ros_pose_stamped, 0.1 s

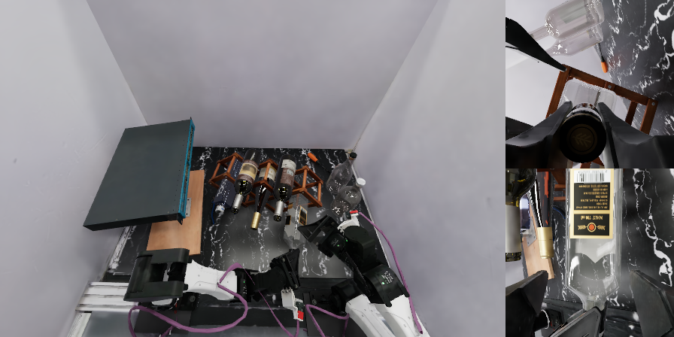R 185 -185 192, 78 37 -51, -15 -68 -72, 84. L 126 -137 142, 47 -82 -33, 7 40 -91, 26. Camera -83 27 875, 63 -1 -78, 2 -100 3
right_pose: {position: {x: 0.1854, y: -0.1853, z: 0.1918}, orientation: {x: -0.836, y: 0.233, z: -0.377, w: 0.323}}
right_gripper: {position: 0.0843}
left_pose: {position: {x: 0.1262, y: -0.1366, z: 0.1420}, orientation: {x: -0.103, y: 0.808, z: -0.537, w: 0.220}}
left_gripper: {position: 0.0261}

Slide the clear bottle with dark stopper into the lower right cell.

right_pose: {position: {x: 0.2079, y: -0.1613, z: 0.1554}, orientation: {x: -0.837, y: 0.233, z: -0.376, w: 0.323}}
right_gripper: {position: 0.0858}
left_gripper: {position: 0.0132}
